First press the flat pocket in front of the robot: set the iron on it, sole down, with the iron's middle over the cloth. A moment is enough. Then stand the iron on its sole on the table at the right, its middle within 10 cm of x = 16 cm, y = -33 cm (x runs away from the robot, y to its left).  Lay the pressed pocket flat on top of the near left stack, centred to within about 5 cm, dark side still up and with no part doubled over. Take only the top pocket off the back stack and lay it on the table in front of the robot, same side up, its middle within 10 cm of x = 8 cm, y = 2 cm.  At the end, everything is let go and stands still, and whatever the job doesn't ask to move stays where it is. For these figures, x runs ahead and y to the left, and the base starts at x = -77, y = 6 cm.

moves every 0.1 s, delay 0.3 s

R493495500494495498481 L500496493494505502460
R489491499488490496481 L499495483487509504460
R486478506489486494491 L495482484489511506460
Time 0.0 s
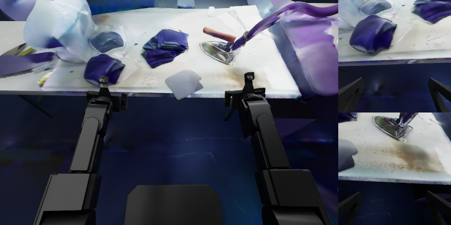C560 R576631350511555583599483498099e581607233 L438632348490554583599515502099e433607231

R490471510491487494500 L494481484489511506475
R489473508490487494500 L498484483488512505491
R486478505489486494500 L500484484488512505500
R487479505489487494500 L497484484489512506500
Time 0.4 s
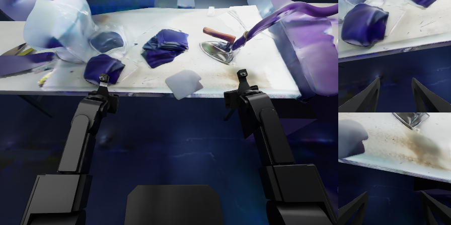C560 R570629349502572570596480518079e585604239 L438631341498571570597518485041e425604231

R488479506489487494500 L498482487489512505500
R487480506489487495500 L496480489489512506500
R489483505488488494500 L497480490490512506500
R490487504487488494500 L497482487489511506500
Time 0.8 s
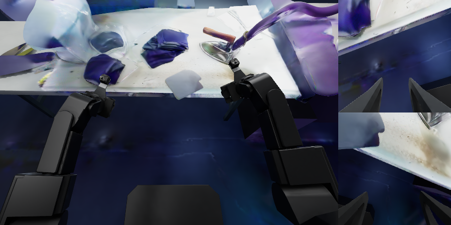C560 R564624348496583555590479537079e589601248 L439629333505584554593517466039e418601231

R490489504486488495500 L498483486488512506500
R491489504486488494500e533458542 L498483488489512506500e468474518
R490489504486488494500e554432552 L497483489489511505500e446451526
R505490503487486487500 L493485485488513508500
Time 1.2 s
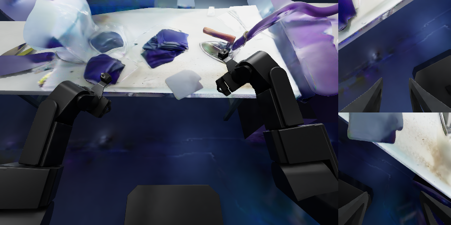C560 R557616348493593537580483557079e591594261 L439624325507594534584513448039e409595237

R504490504487488489500 L490486484488514510500
R493492503486488491500e507430548 L497487484487514507500e463433536
R494491503486488490500e496431546 L496487484487514508500e473435537
R509494507493495492500 L494491492494508506500
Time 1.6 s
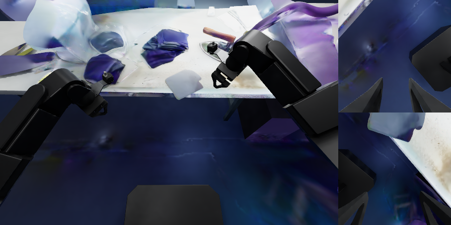C560 R549610348493599513565495576079e604569282 L439618318506599511573503432039e391575248

R515501507499501495500 L497497498500503503500
R512509499498502498500 L500501497
R509509498 L500502496
R509507499 L500502496
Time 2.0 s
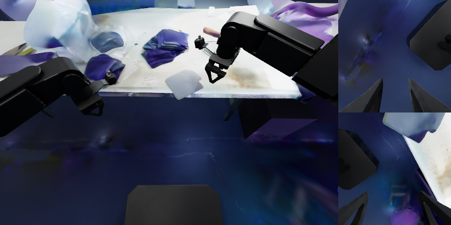C560 R544605349499600502555499584079e603551295 L438614316500600500565500424039e383558259

R508506499 L500502496
R507505499 L499502496
R504504499 L499502497
R501502500 L499501498
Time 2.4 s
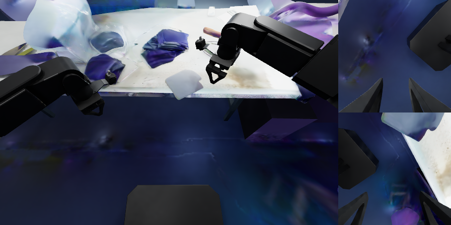C560 R546606349500600501556499583079e603551295 L438614316501600501564500424039e383558259

hold
hold
hold
B505499500
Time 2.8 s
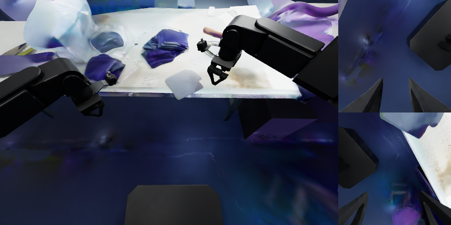C560 R547607349501600500556500583079e604551294 L438614315500600500564500423039e383558258

B510498500
B514496500
B518495500
B519495500
B520495500
B520495500
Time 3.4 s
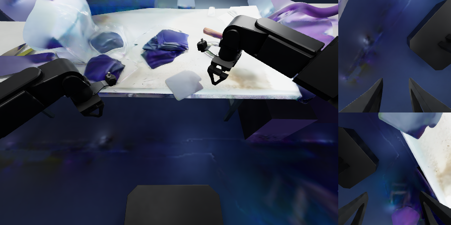C559 R548603351501600500557500582079e604546296 L438609318500600500563500423039e382553262

B520495500
B520495500
B519495500
B519495500
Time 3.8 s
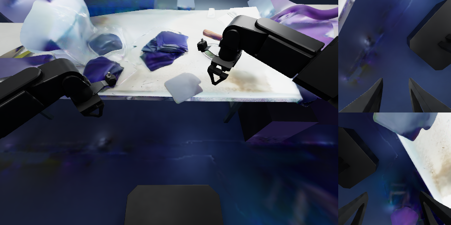C560 R545608351501600500556500583079e602552297 L436615317500600500565500424039e381559259

B519494500
B519494500
B520494500
B520495500
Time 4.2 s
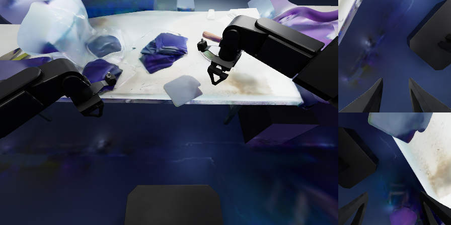C560 R545606352501600500556500583079e601549298 L436613318500600500565500424039e380557261

B520495500
B520495500
B519495500
B519495500
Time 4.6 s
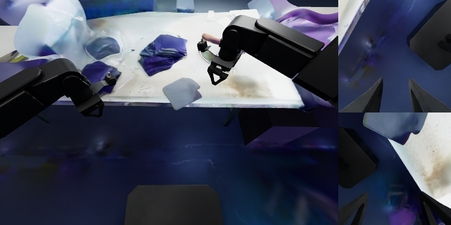C560 R546608349501600500557500582079e602551294 L436614315500600500564500423039e381558259

B519495500
B519495500
B519494500
B520494500
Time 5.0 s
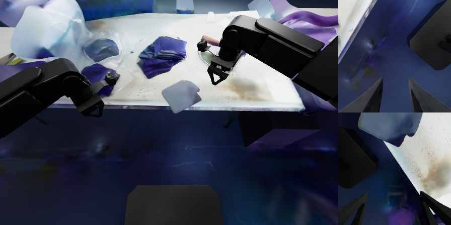C561 R547613348501600500557500582079e604556293 L438620315500600500564500423039e382564258

B520494500
B520495500
B520495500
B519495500
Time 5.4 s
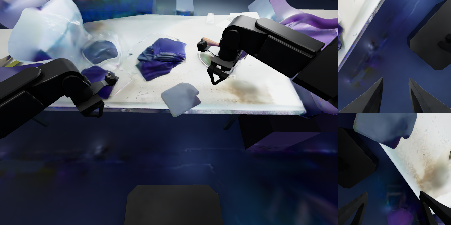C560 R542607351501600500555500583079e599551297 L433614315500600500565500424039e379558258

B519495500
B519495500
B519495500
B520495500
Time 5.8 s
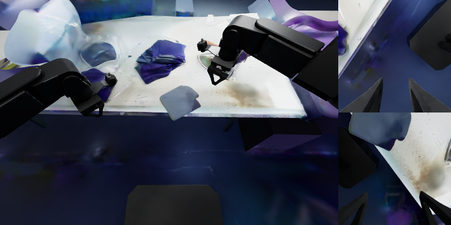C561 R548607350501600500556500583079e604550295 L439614316500600500564500423039e383558259

B520495500
B520494500
B520494500
B519494500
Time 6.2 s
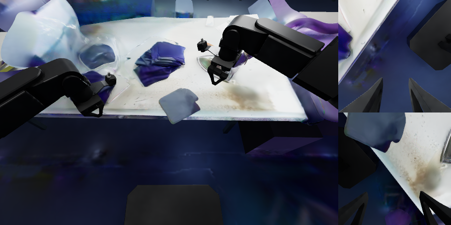C560 R546607349501600500557500582079e602550294 L437613316500600500564500423039e381558259

B519495500
B519495500
B519495501
B520495500
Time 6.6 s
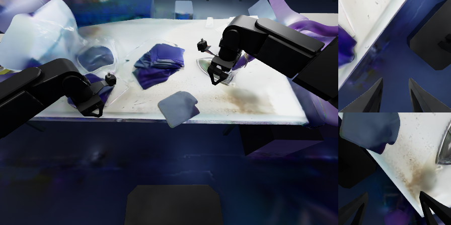C561 R545607350501600500557500582079e601551295 L435614316500600500564500423039e379558260

B520495500
B520495500
B520495500
B519494500
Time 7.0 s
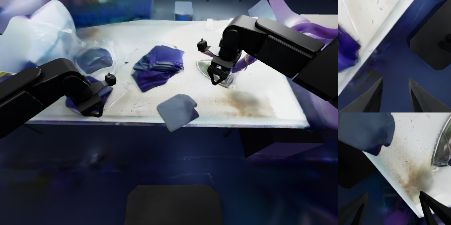C561 R546607349501600500556500583079e603550295 L437614314500600500565500424039e382558256

B519494500
B519494500
B519495500
B520495500
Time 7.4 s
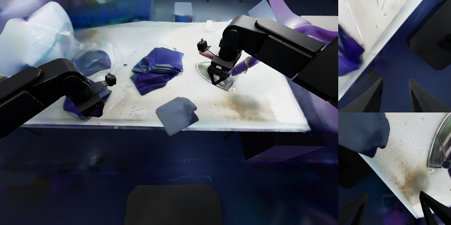C560 R547607351501600500556500583079e603551297 L438614317500600500564500423039e382558260

B520495500
B520495500
B520495500
B519495500
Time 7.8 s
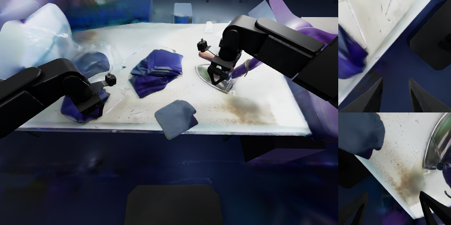C561 R544604348501600500557500582079e600547293 L434611315500600500564500423039e379555259

B519495500
B519494500
B519494500
B520494500
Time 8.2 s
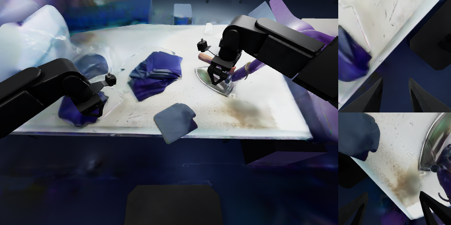C560 R547606350501600500557500582079e603549294 L437612317500600500563500423039e381557261

B520495500
B520495500
B520495500
B519495500
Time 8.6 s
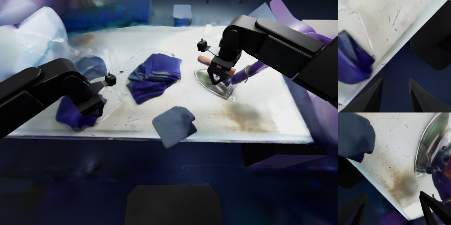C560 R543605352501600500556500583079e600548297 L434612318500600500564500423039e379556261

B519495500
B519495500
B519495500
B519494500
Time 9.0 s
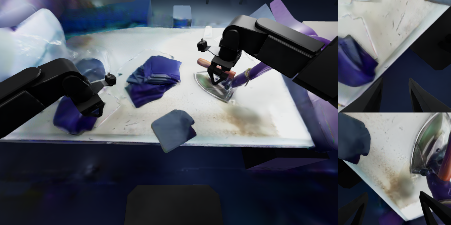C560 R545606348501600500556500583079e602549294 L436612314500600500564500423039e381556257

B520494500
B520494500
B520495500
B520495500
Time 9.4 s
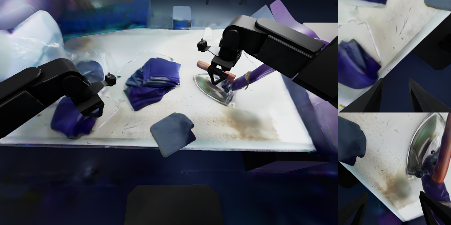C560 R546608351501600500555500584079e604551297 L438614314500600500566500425039e384558256

B519495500
B519495500
B519495500
B519495500
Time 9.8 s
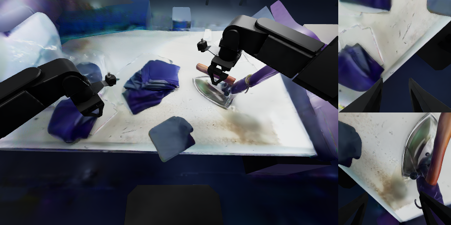C560 R546607353501600500556500583079e602550298 L437613319500600500564500423039e381558263

B520495500
B520494500
B520494500
B520494500
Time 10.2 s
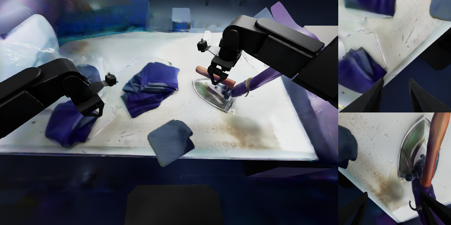C560 R548601352501600500557500582079e604545297 L438608318500600500564500423039e383552262

B519495500
B519495500
B519495500
B519495500
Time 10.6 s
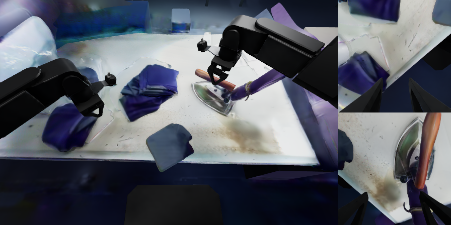C560 R549606350501600500556500583079e606549295 L440613316500600500564500423039e384557259

B520495500
B520495500
B520495500
B520494500
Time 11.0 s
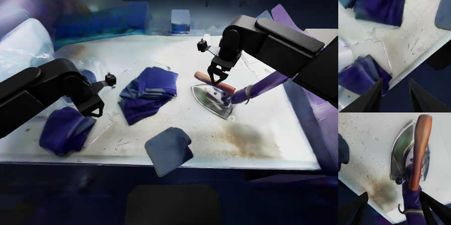C561 R548607347501600500556500583079e604551292 L438614313500600500564500423039e383558256

B519494500
B519494500
B519495500
B519495500
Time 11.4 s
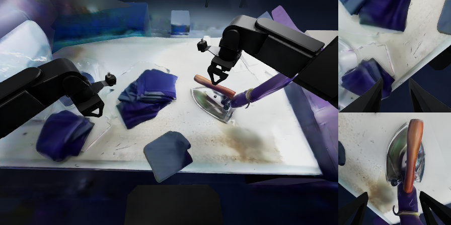C560 R549607353501600500556500583079e605550298 L440613319500600500564500423039e384557262

B519495500
B520495500
B515496500
B510497500
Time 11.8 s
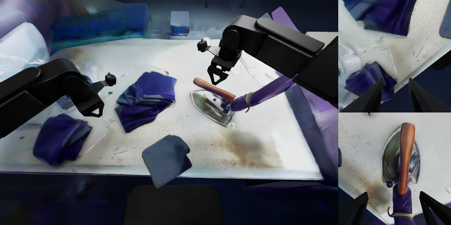C560 R546607351501600500557500582079e602551296 L436614318500600500564500423039e381558261

B505498500
hold
hold
hold
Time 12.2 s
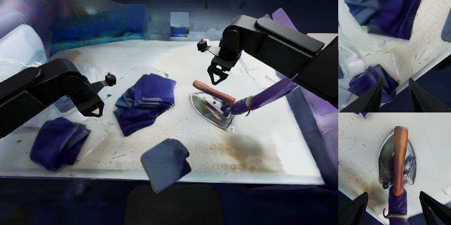C560 R548606350501600500556500583079e605549296 L439612316500600500564500424039e384556259

R507512497500501500496
R514524495
R522536491
R528542489498503498500e511497493
R527540490498503498500e510495496
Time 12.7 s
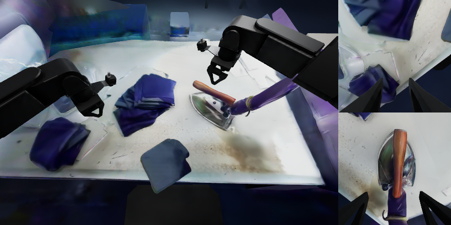C560 R548607351499600502555499583077e605549295 L439612316500600500564500424039e384556259

R523522494498501496500
R515518501
R511525499
R511523496
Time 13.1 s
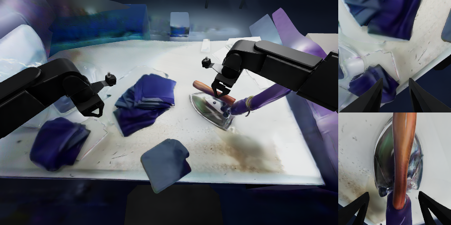C560 R555622347500600500556501583076e608551293 L439612316500600500564500424039e384556259

R508526493498501499500e496503501
R503524496e494502503
R506521497498500497500
R501512499
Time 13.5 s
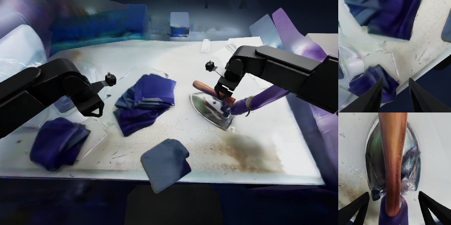C560 R558628348499600502557499582076e608552292 L439612316500600500564500424039e384556259

R497511499
R498513499
R499515497
R500515496
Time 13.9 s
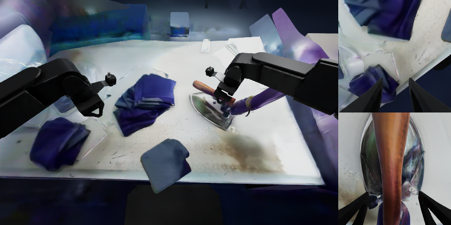C560 R559633348500600501558499582076e606552293 L439612316500600500564500424039e384556259

R499514495
R499513496
R499513496
R498510496
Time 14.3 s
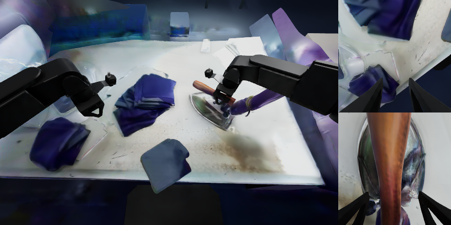C560 R560637348500600501558499582076e605553294 L439612316500600500564500424039e384556259

R499508496
R499506496
R499506496
R498505496
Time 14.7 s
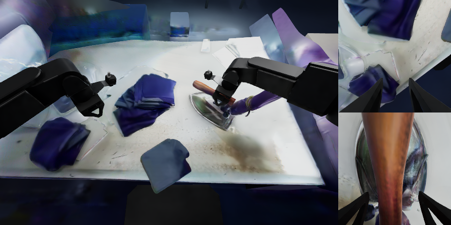C560 R560639348500600501558499582076e604554294 L439612316500600500564500424039e384556259

R498505496
R498504497
R500502498
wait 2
R500501500500500500460
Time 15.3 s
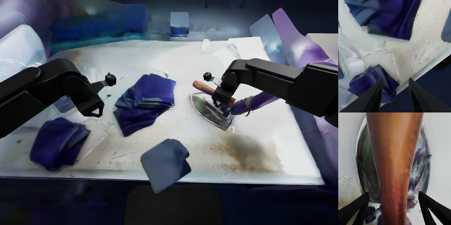C560 R559640347500600500557500582076e603555294 L439612316500600500564500424039e384556259

R500500500500500500460
R500500500500501500460
R500500500500500500461
R500500500500500501472
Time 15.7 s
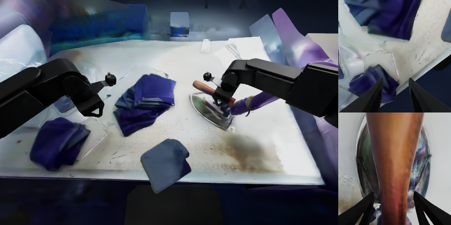C560 R559640347500600500557500582050e603555294 L439612316500600500564500424039e384556259

R500500500500500500473
R500500500500500500473
hold
hold
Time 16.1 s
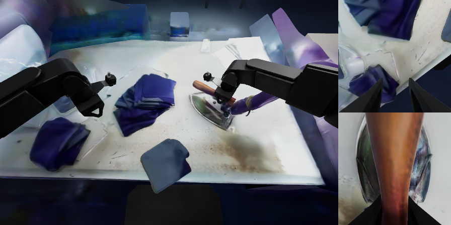C560 R559640347501600500558499582028e603555294 L439612316500600500564500424039e384556259

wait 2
R500487500
R501475500
R494464496501498501490
R488454497503497502490
R476456496505492504490
R465460495507487506490
R464465495507487505490
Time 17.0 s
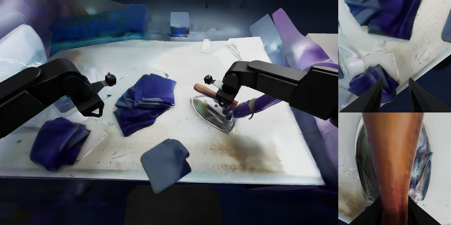C560 R560638341504600495558502582028e606555292 L439612316500600500564500424039e384556259

R465471490505487504490
R466475487505487503490e498488507
R467477487505488503490e497487509
R466474487505487503490
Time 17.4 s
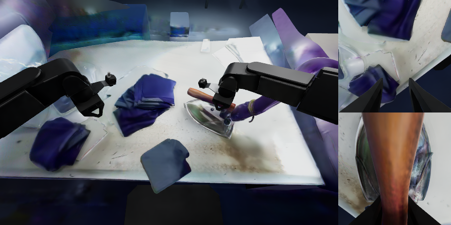C560 R552633333503600496546503589028e608554291 L439612316500600500564500424039e384556259

R463469493506488505490
R461470495507488505490
R458473489506487505490
R457475483504486505490e486490514
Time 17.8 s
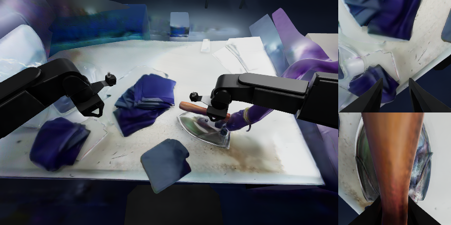C560 R545634321504600494534504594028e607554292 L439612316500600500564500424039e384556259

R459477481503486505490e486489515
R462476483504485504490
R460473488505487505490
R461473490506488506490
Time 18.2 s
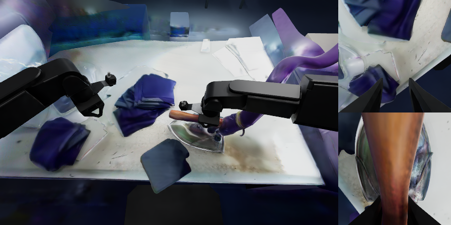C560 R536633313505600496520503598028e604555293 L439612316500600500564500424039e384556259

R460475485505487506490e479488517
R460477479503486505490e475488519
R462477481503485504490
R459475483503487506490
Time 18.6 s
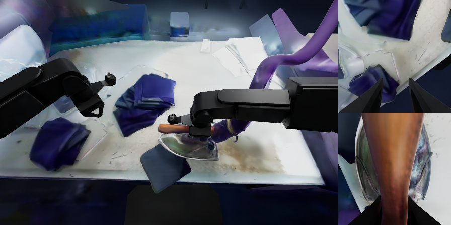C560 R526633304504600498506502600028e598556296 L439612316500600500564500424039e384556259

R460476482504487505490
R463479481503487505490e469488517
R465485478502487505490e468488517
R468487481503485504490
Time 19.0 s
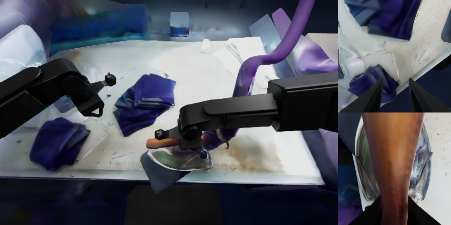C560 R517632294505600498490503600028e589557300 L439612316500600500564500424039e384556259

R475485493503491505490
R481489500502496505490
R486497501502499504490e487491507
R487503501502499503490e485492507
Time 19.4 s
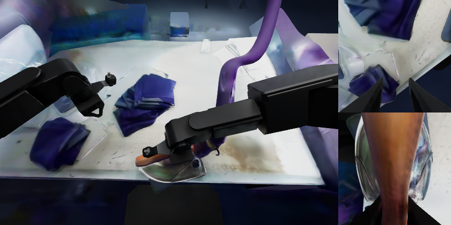C560 R508634285504600499476502597028e578557304 L439612316500600500564500424039e384556259

R489500504502497502490
R488494510503499503490
R488492511503500503490
R489494509503499503490
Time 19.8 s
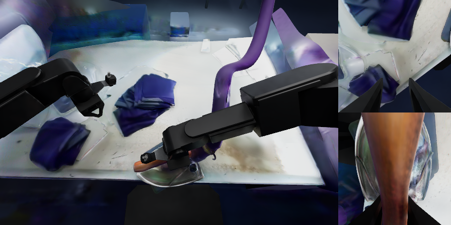C560 R507638282504600498474503597028e574558304 L439612316500600500564500424039e384556259

R490497508502499503490
R491499507
R492502507
R492504507
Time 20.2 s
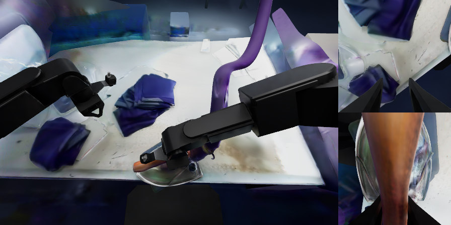C560 R506639282502600499474502596028e573558304 L439612316500600500564500424039e384556259

R493503509
R494502509
R495502508
R495502508
